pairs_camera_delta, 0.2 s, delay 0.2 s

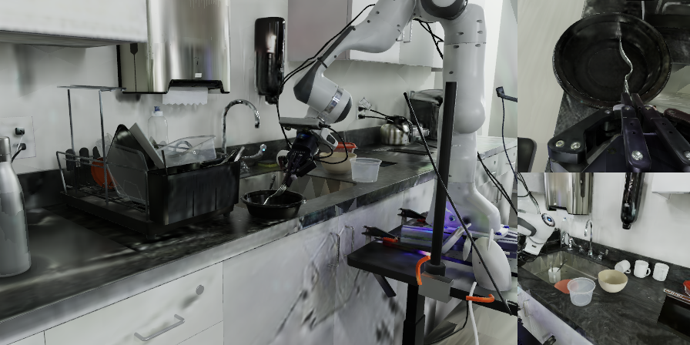R 84 27 1297, -43 81 -41, -80 -12 59, 4. Camera 353, 1 -98 -20

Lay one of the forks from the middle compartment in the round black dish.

position x=-8 y=+5 z=-1 rotation rx=+0.0 ry=-0.4 rz=-0.4 grip=+24
